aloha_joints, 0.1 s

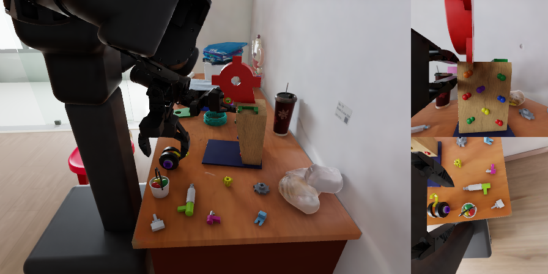R joints 96 -136 -65 -131 89 -67 28, 208 -174 116, -2 1 -100, -99 14 2, 94. L joints 4 25 -30 -95 -73 8 19, 492 89 187, 92 -39 6, 7 -1 -100, 35. Camera 307 -780 552, 3 86 -51, 100 -4 -1
[0.065, 0.429, -0.527, -1.655, -1.271, 0.138, 0.325, 0.37, 1.670, -2.366, -1.131, -2.294, 1.550, -1.173, 0.482, 1.00]

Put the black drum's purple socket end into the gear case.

[0.065, 0.429, -0.527, -1.655, -1.271, 0.138, 0.325, 0.38, 1.717, -2.518, -1.166, -2.188, 1.414, -1.150, 0.600, 1.00]
